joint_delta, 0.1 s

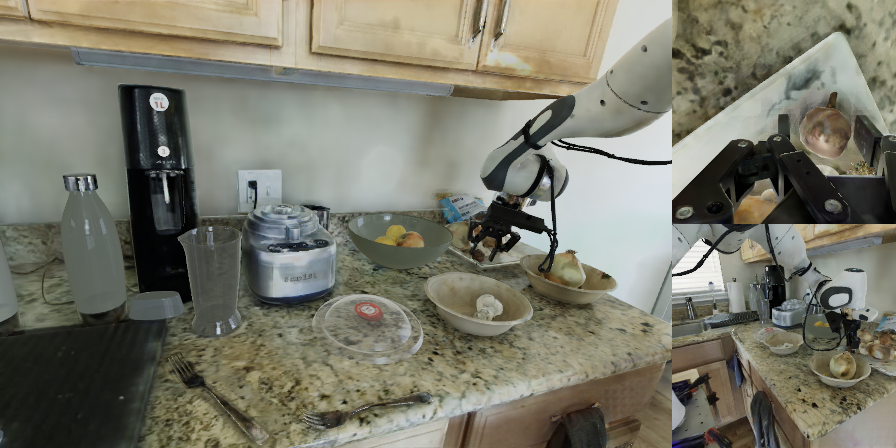R joints 8 46 -19 -92 35 145 7, 736 -94 33, 22 7 -97, 59 79 19, 52. Camera 93 668 394, 87 -39 -31, -39 -92 6

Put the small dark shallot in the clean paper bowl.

R498514501516500500500499
